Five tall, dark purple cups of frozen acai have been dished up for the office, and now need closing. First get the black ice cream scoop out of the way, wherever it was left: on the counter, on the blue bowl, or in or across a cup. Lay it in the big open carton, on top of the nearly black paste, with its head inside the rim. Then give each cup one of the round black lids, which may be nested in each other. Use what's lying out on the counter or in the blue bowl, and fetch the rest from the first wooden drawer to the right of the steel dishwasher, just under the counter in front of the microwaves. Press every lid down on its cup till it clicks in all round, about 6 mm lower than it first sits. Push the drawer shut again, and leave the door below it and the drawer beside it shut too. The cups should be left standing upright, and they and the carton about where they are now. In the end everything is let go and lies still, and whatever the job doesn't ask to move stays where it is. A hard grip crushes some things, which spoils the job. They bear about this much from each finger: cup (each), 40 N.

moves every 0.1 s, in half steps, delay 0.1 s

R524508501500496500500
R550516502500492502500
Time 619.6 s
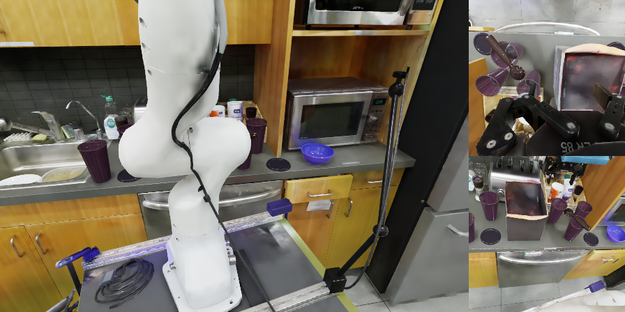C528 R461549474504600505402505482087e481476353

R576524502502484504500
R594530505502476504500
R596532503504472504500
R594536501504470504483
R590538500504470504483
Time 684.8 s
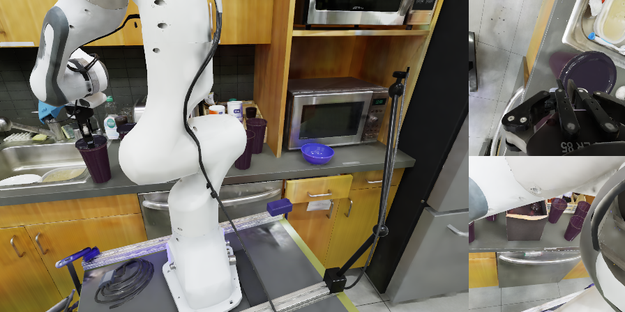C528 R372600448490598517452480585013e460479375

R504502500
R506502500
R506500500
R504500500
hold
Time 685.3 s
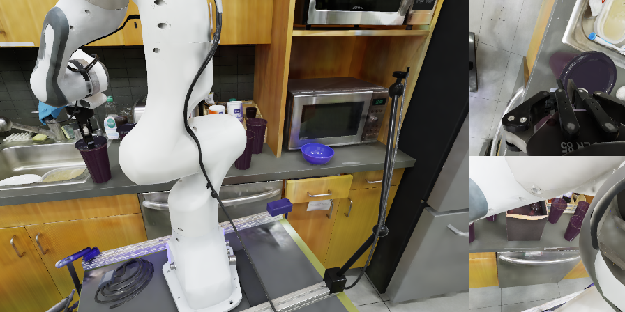C528 R372601448490598517452480585013e460479376

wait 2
R504510498
R506520496498500500490
R506524496
R502526498
R500524500
R500524498
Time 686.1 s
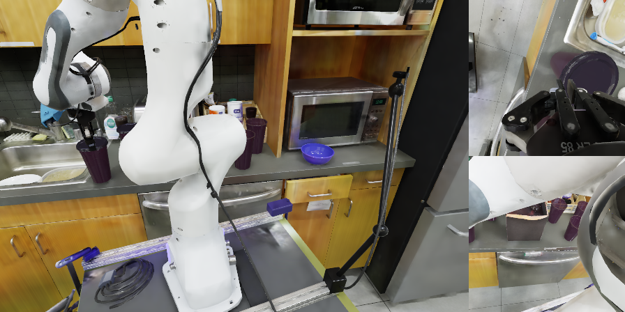C528 R373602448490598518452480585012e460479376

R500516498
R500508498500502498490
R500498498500502498514
R500490500500502498511
R500478500494502496511
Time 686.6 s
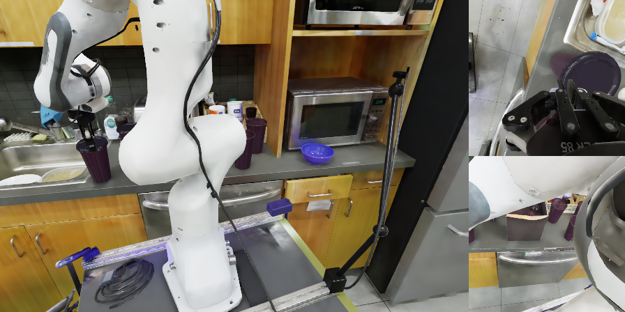C528 R373603448490598518452479585016e460479377

R502466500490502494500
R495458512481502489500
R485454527475500487500
R468468550473498487500
R455486564473498487500
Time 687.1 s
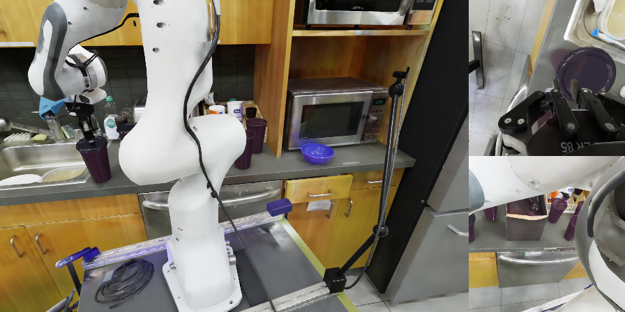C528 R373598450495599513453486587024e459479378

R451506568473498489500
R458530548476496493500
R469544530482496495500
R481536511486496497500
R488530501488498499500
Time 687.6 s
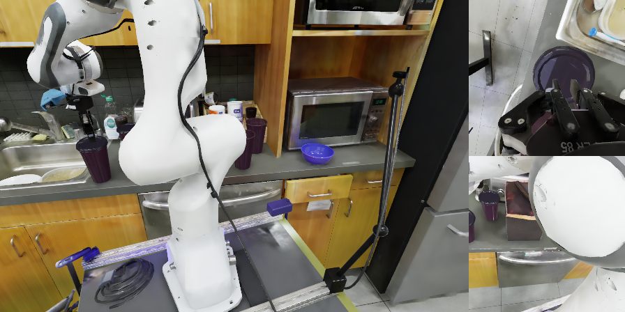C528 R368600459500600504452496588024e453484388

R492520500492498500500
R494516498494498500500
R494516498494498500500
R496520498494498500500
R496526496492498500500
R498532496492498500500
R498538494492498498500
R498538494492498498500
R498538494492498498500
R498538494492498498500
R498538494492498498500
R498538494492498498500
R498538494492498498500
R498538494492498498500
R498538494492498498500
R498538494492498498500
R500512496494498500500
R500488498496498502500
R510462500
R522438501
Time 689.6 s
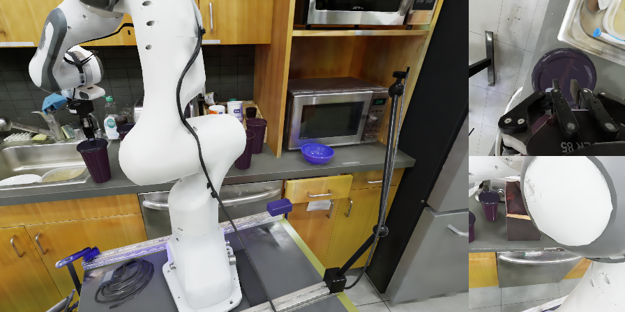C528 R368603459500600502452498588024e452485390

R556408505494500500500
R588388506492502500500
R602396505492502500500
R604412499490502500500
R602432491490500500500
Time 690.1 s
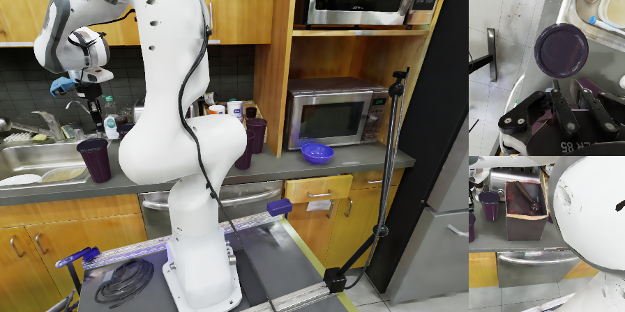C528 R378589463501600502454498589024e458481383

R573456484490500500500
R571462487490500502500
R576464488490500502500
R586460492490500502500
R572466491490500502500
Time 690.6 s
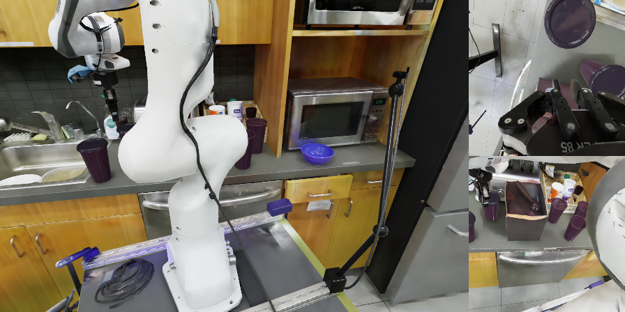C528 R393581465501600501456500590024e464478376

R574466488490500502500
R578466488490500502500
R586466490490500502500
R570470489490500502500
R572472489490500502500
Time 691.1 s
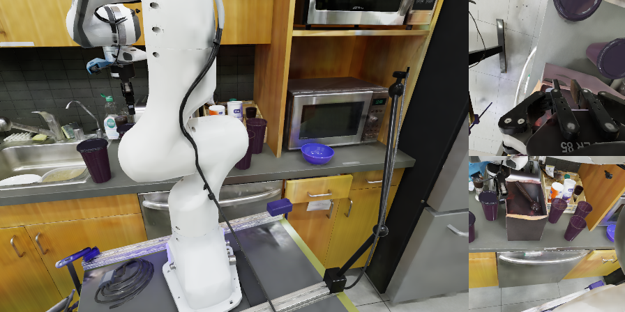C528 R408576467502600499458502591024e469477371

R576474490490500502500
R586474492490500502500
R568476491492498504500
R572478493492500504500
R576480492492500502500
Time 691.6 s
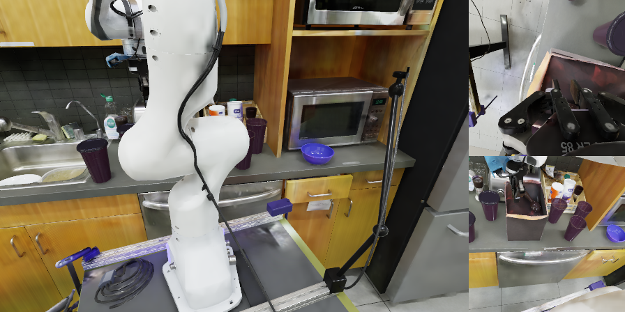C528 R422572470502600497460504592024e473476368

R586482494492500502500
R570484493492498502500
R574486494492498502500
R578488494494498500500
R588490498494500500500
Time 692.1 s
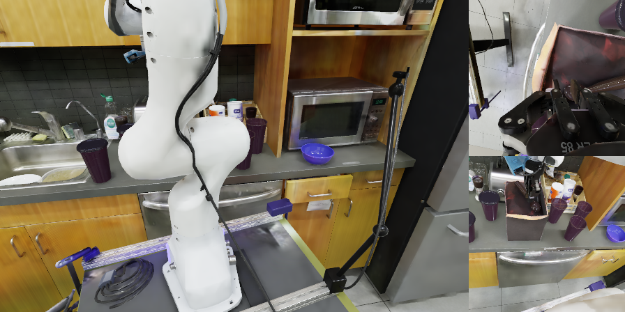C528 R436570472502600495462506592024e475476365

R574492494494498500500
R578494496494498500500
R582498496494498500500
R592500498494498498500
R574498494494498498500
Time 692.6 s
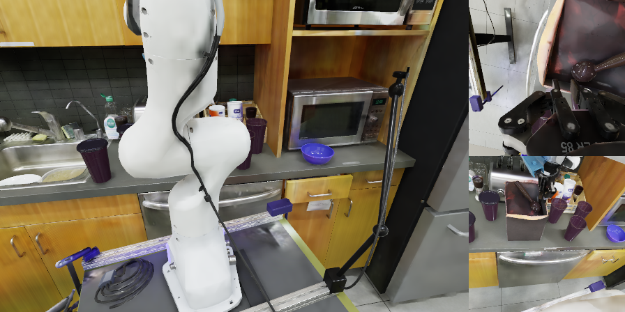C528 R450570474501600493464507593024e477476364

R574500494
R578504496494498500500
R588508498
R572508497496498500500
R574512498496500500500
